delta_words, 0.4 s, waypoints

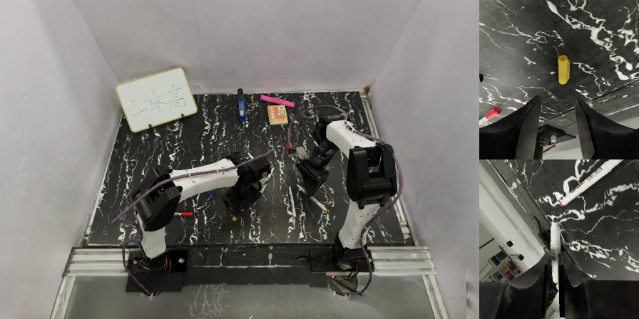R 207 858 376, -48 76 -45, 57 65 49, 9. L -44 899 331, 0 100 -1, 73 -1 -69, 38. Camera 954, -3 86 51, 100 3 0

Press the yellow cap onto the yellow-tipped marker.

R left 5 up 12 near 8 tipnear 2 tipleft 3 close 9 L right 4 ccw 1 tipleft 1 open 1
